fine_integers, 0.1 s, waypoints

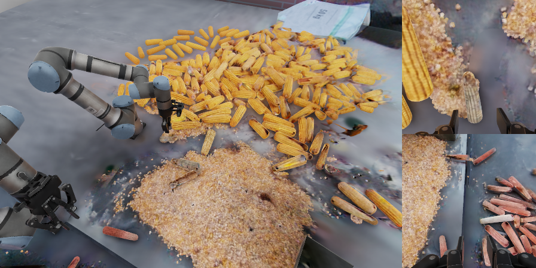R 369 -374 424, 48 -2 -88, -3 -100 1, 33. L 267 315 111, 1 -1 -100, 32 -95 1, 52. Camera 833 -496 1114, -28 62 -73, 91 41 0
36884,-37426,42370,30253,-360,7773,3315,26716,31454,11098,30866,5041,79,5166

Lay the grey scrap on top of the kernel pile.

36884,-37426,42373,30253,-360,7774,3314,24548,31896,9231,30724,6601,-85,5219
